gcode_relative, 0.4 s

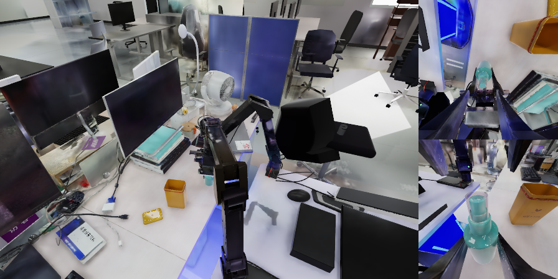R 250 -20 84, -30 87 -40, 94 34 4, 45. L 236 5 185, 11 -14 -98, 94 34 6, 46. Camera -49 594 825, 35 -71 -61, -90 -44 0

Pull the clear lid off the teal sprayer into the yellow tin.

T1 G91 G1 X0.0 Y0.0 Z0.0 A0.1 B-0.2 C0.0 S0.0
T2 G91 G1 X2.7 Y-3.7 Z-22.1 A-0.1 B0.1 C0.0 S45.4
